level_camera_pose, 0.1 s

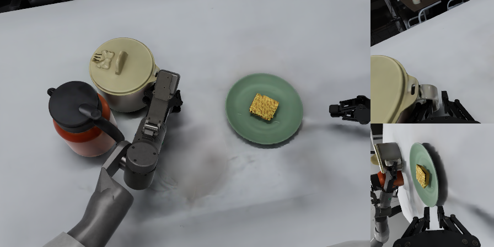R 334 803 347, -87 46 18, 45 89 -10, 13. L -40 819 419, 19 42 89, 95 13 -26, 17. Camera 870, 0 93 37, 100 0 0
R584701337413546518545589490013 L490705355519542589595513474017

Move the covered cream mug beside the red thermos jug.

R584701337413546518545589490014 L489703352519542589596513474017
